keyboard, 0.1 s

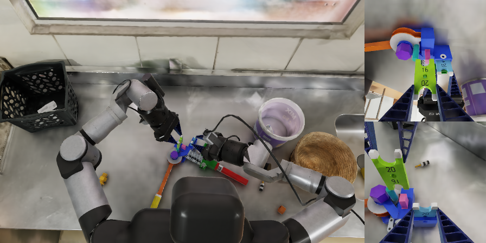R 71 1101 394, -77 47 43, 48 -1 88, 36. L -2 1043 381, 41 89 -22, 47 0 88, 36. Camera 1181, 1 92 40, 100 -1 0

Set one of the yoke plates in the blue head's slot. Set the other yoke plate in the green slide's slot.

R> f4 x36 L> x36
